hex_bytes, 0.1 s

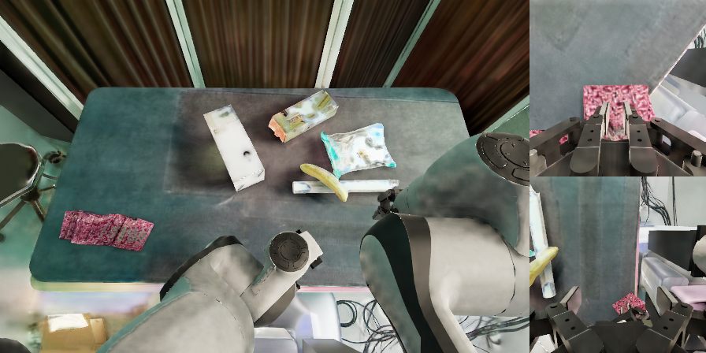R 229 565 118, -2 100 -3, 0 -3 -100, 85. L 38 823 84, 0 100 0, 56 0 -83, 17. Camera 866, -1 91 41, 100 1 0

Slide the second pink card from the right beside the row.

800800800800800800002800800800800800800CB6
